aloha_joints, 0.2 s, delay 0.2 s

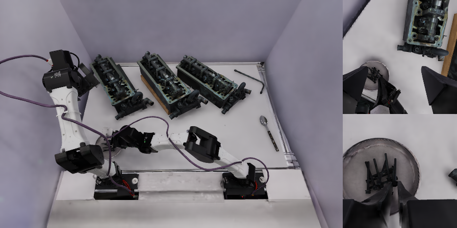R joints 74 140 104 13 -1 -16, 189 335 66, 23 89 -39, 96 -15 22, 10. L joints 17 85 106 -73 -5 -25, 318 404 311, 55 26 -80, 63 -75 19, 86. Camera -169 40 963, 49 0 -87, -1 -100 -1
[0.298, 1.491, 1.844, -1.273, -0.079, -0.429, 0.99, 1.291, 2.450, 1.811, 0.234, -0.016, -0.271, 0.11]

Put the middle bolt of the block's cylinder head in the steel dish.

[0.298, 1.491, 1.844, -1.273, -0.079, -0.429, 0.99, 1.289, 2.425, 1.822, 0.198, -0.018, -0.271, 0.25]
